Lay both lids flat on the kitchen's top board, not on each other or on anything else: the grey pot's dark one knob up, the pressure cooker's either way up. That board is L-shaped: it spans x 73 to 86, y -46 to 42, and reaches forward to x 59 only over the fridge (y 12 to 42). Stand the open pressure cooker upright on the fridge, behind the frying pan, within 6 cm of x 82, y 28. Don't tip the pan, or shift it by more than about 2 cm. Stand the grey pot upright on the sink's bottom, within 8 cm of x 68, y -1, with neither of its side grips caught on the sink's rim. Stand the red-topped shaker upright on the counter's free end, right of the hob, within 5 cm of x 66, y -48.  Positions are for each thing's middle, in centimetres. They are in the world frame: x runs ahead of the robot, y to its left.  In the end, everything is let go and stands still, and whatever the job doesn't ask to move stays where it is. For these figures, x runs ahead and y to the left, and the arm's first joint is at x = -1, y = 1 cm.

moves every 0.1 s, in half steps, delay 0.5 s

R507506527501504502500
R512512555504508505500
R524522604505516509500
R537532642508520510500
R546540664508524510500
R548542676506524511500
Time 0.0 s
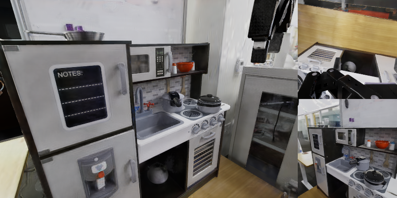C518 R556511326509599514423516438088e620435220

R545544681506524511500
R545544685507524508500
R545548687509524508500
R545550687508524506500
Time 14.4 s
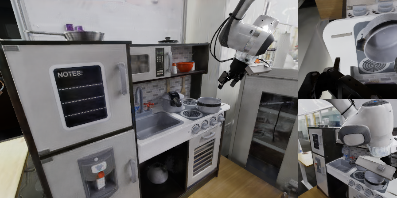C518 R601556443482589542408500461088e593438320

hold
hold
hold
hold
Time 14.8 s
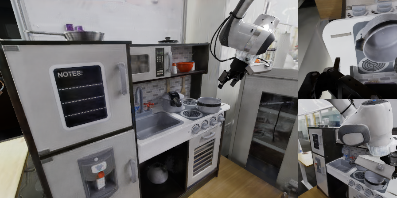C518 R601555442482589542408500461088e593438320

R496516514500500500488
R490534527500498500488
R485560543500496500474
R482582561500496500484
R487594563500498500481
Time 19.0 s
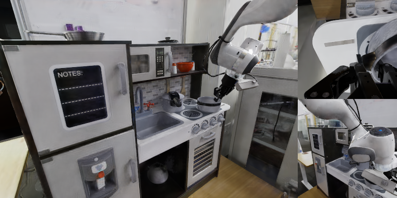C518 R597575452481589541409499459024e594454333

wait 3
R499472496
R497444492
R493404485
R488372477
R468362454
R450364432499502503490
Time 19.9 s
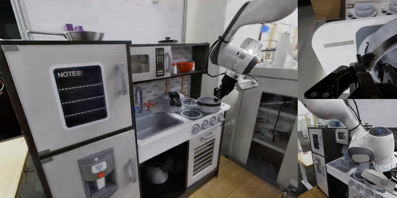C518 R597575452481589541409500459024e593453332

R421400402497504505490
R400432382496504506490
R388462366496504506490
R388476365499506503490
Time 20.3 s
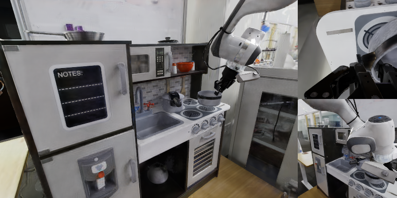C518 R597563452482589542409501459024e592446327

R389478368501506502490
R389476370501508502490
R388476377501508502490
R386478384503508503490
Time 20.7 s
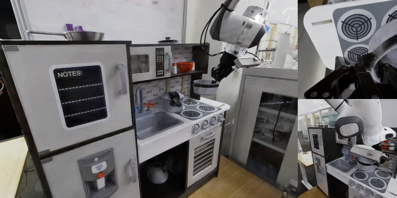C518 R582546438479589540408497461024e588432312

R381494407504510501490
R377512427504510501490
R381536464506512498490
R384556494506514498490
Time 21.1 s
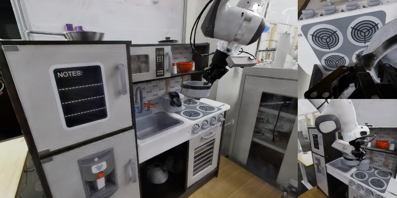C518 R566545421480590539407495464024e584425301

R398572528507514496490
R404584553506514494490
R406592571508514493490
R403594583508514493490
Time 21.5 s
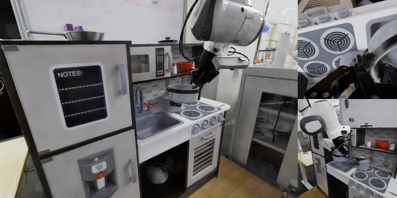C518 R547545405481590539406494468024e581422292

R406598584510512492490
R411600580510510492490
R433600571509506495490
R453600562509504495490
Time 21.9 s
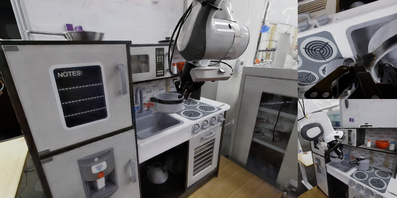C518 R532555401485590540403495474024e572426296

R473596553508502497490
R479594545506502500490
R478588537505500503490
R480584534505500503490
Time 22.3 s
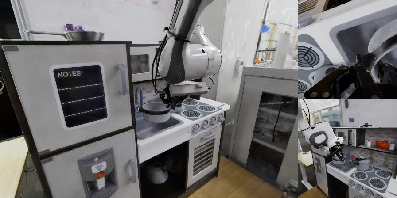C518 R520568407490591541402498481024e557435303

R484578533506500504490
R485572530506500504490
R484554528504500505490
R484536527504502505490
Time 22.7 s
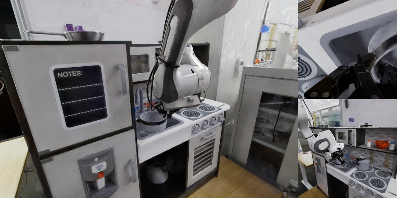C518 R518580410494590542402501482024e549445309

R484520527504502505490
R483512525504500505490
R484512522
R487514519
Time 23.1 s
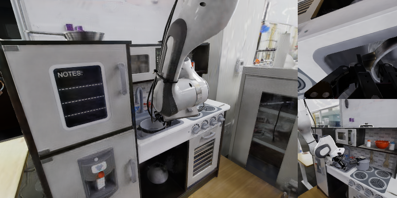C518 R517590411494590543402502482024e546452314

R491514518
R494512513
R497508509
R499502503
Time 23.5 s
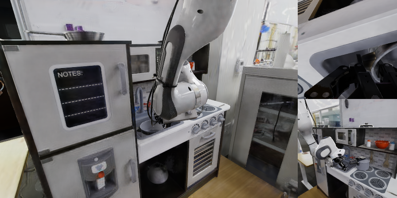C518 R517592412494590543402502482024e545454315

hold
R501500496
R503500495
R503500495
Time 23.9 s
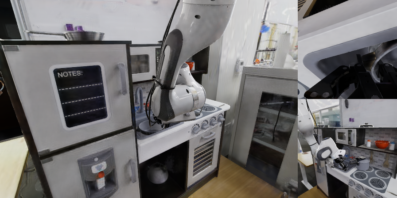C518 R516593414492589544402500483024e545456317

R503500495
R503500495
R503500495
R503500495
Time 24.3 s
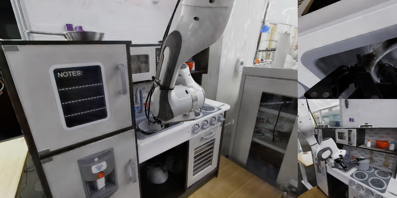C518 R515594415492589545402500482024e545457317

R503500495
R503500495
R503500495
R503500495
R503500495
R503500495
R503500495
R503500495498500501516
R503500495498500501516
R501500496498500501516
R498496501500502500510
R496492506
R496490508
R496492508
R497494505
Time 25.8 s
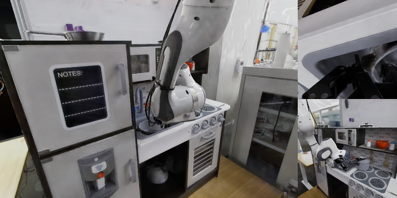C518 R516594414492589544402500482035e545457317

R499498504
hold
hold
R499474496
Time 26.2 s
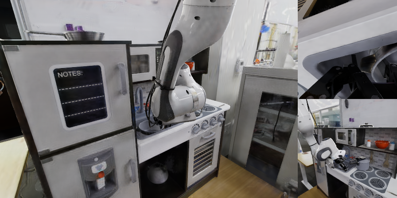C518 R516594413492589544402500481040e546456317

R497446492
R510408478504490499510
R525378460508480499510
R550364441514464497524
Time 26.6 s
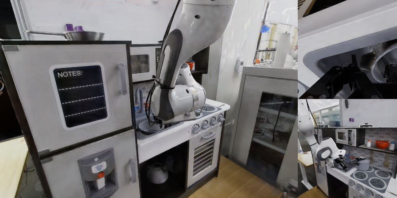C518 R516593414492589544402500482040e546456317

R568356433520450497517
R584352443528448501533
R594348458532452506524
R580374505533482510518
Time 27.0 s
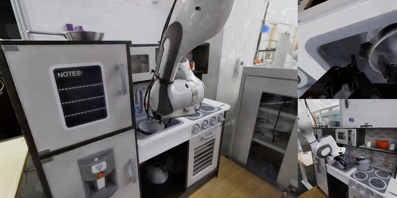C518 R515586415492588546402500481046e547452314

R563404542532510513509
R529442568527532512500
R506472582525542513500
R493488580522538510500
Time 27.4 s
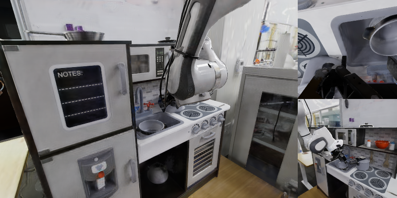C518 R525564409480582553408503461079e562436308

R493498580521530506500
R497504562517518501500
R503506547514510497500
R502504533509504497500
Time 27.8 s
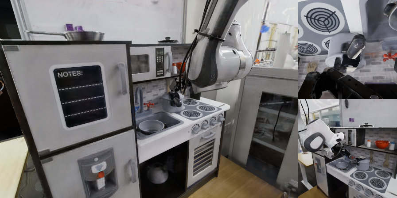C518 R535552416482575564404501471088e570431306

R501502523508500497500
R499500517508500497500
R499500515508498497500
R498502513506498498500
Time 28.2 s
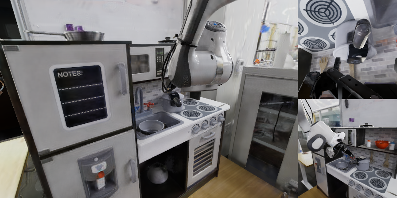C518 R534551423489570571401498486088e561435306

R499502509
R500502506
hold
hold
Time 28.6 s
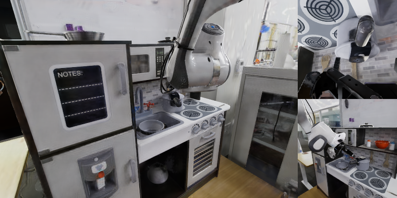C518 R535551425490569572401499488088e559437307

hold
hold
hold
hold
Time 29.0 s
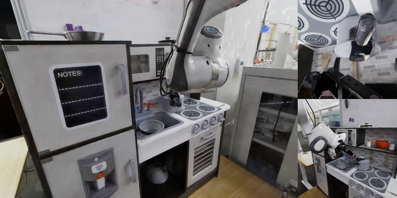C518 R534551427491567574401500488088e558438309

R497498497
R496498495
R496498495
R497498497
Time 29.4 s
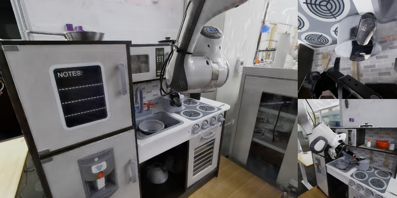C518 R535551427491567574401500488088e558438309

hold
hold
R501496497
R499512517500502500494
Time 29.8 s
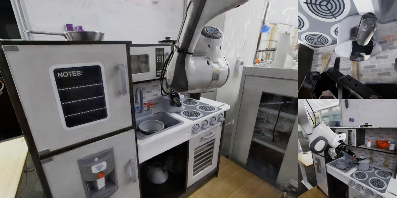C518 R535551427490567574401500487088e558438309

R495530535500504500494
R493546555500506500490
R490562571499506498495
R489564575498506501495
R487560576498506501500
R488550571
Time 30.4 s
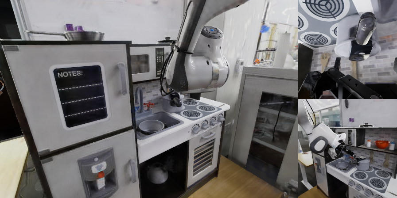C518 R534551427490567574401500487084e558439309

R487544568
R487534549
R490526533
R489522518
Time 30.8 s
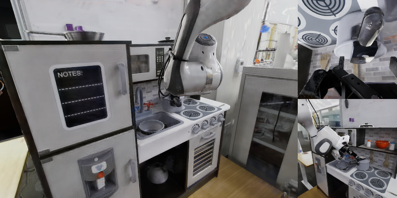C518 R534556435492567574401501488076e556444314

R491520509
R492518507
R493518504
R493516504499502503460
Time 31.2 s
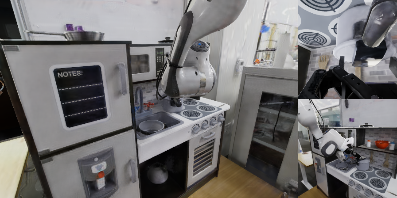C518 R533559443493567574401501489076e554450319

R495512504498502501460
R496506501500500500460
R498502501500500500460
R500498500500500500460
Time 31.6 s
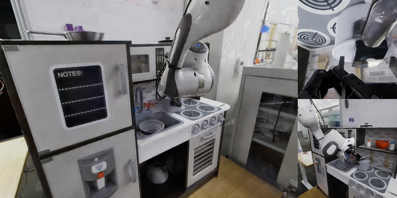C518 R533560444493567574401501489076e554452320

R501496497500500500460
R501498497500500500460
R501498497500500500460
hold
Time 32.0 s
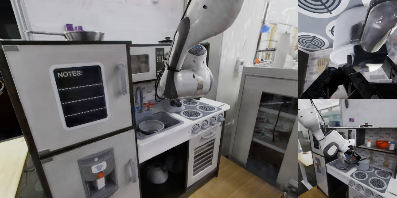C518 R532562444493567574400500490051e553453320

hold
hold
hold
hold
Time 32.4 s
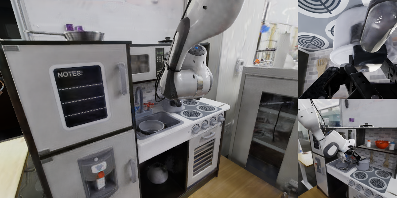C518 R532562444493567574400500490048e553453320

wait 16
R499486496
R501474491
R512466473
R523462454
R538458430500496500490
R549456412499492498490
R563452391499484498490
R572448375498478501490
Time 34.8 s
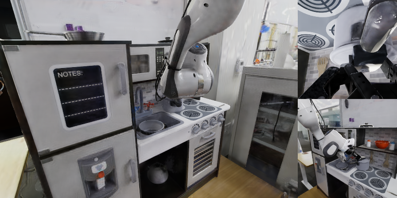C518 R533561444493567574400500490048e554451319

R575432365499474503490
R577416363499474503490
R557384374501476502490
R538358386501480502490
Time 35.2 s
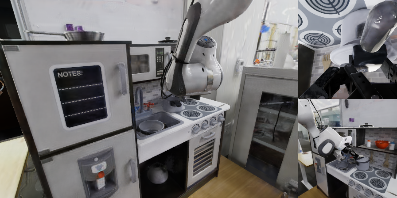C518 R537556435492567574401501488048e559444315

R511332414501486502490
R493318435500490500490
R484310453499494498490
R481306462
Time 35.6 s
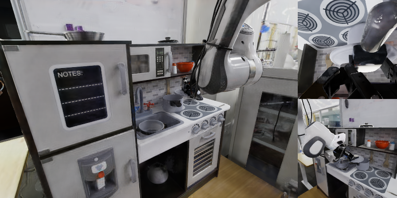C518 R548548418482567572403501476048e574431307

R479308469499498498490
R475310475
R456318494500496500490
R437324514500494500490
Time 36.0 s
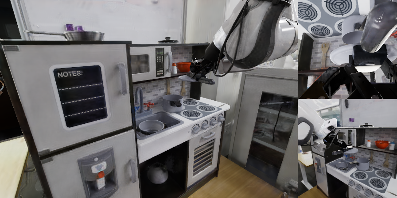C518 R548527406475567570405499467048e587420285

R407360550500494500490
R382392581499492503490
R362440611498492501490
R348476633498492501490
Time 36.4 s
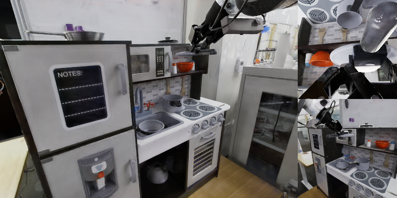C518 R544500400475567569406500465048e598417262

R343504649499490498490
R339516657499490498490
R342520654499490498490
R345522648501490497490
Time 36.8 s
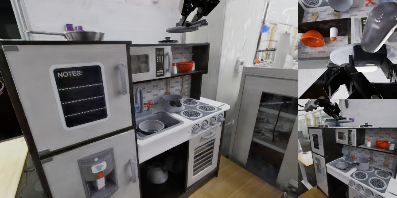C518 R533479402471566569408500462048e601417258

R381534618501492497490
R414546590501494497490
R448548559
R468542542
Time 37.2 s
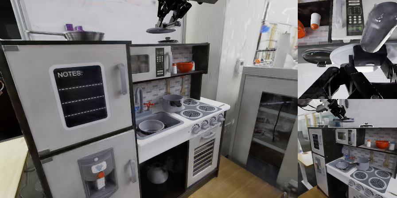C518 R513479416468567567409499458048e589417275

R477522531
R479506526503496503490
R482502523
R482502523
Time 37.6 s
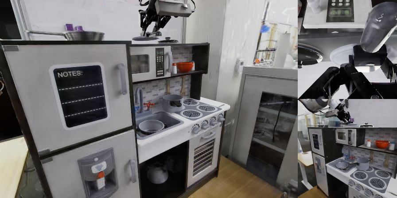C518 R499486429468568566410500456048e576422289

R482502523
R482502523
R486502521
R491502518
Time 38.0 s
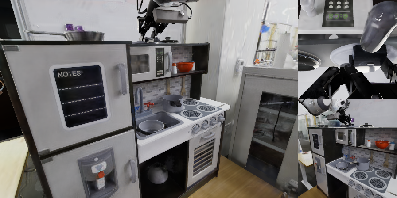C518 R497490431468568566411501455048e573424292

R496502512
R500502506
hold
R503502497
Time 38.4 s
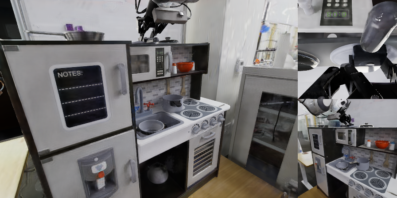C518 R496490432466568565411500454048e573424293

R503502495
R503502495
R503502495
R503502495
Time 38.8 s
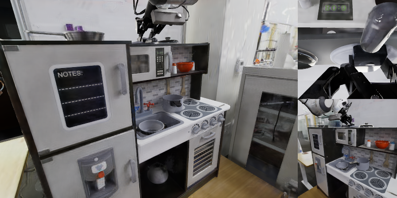C518 R495490434466567566411500454048e572425295

R503502495
R503502495
R503502495
R503502495
R503502495
R503502495
R503502495
R503502495
R503502495
R503502495500500500519
R503502495500500500519
R503502495500500500519
R501500497500500500513
R498494501
R499492503
R497492503
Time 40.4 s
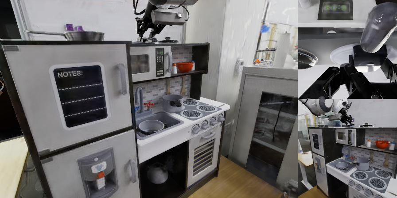C518 R495490434466567566411500454051e572425295

R497492503
R497492503
R497492503
R497494503
